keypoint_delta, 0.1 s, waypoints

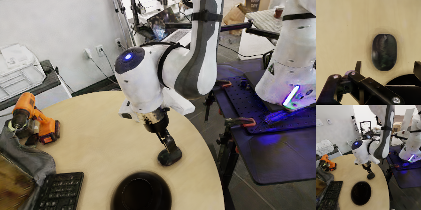R -39 518 340, 12 99 7, 48 0 -88, 87. Camera 616, -9 70 71, 99 12 0

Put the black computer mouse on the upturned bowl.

R509496496500500499504500501
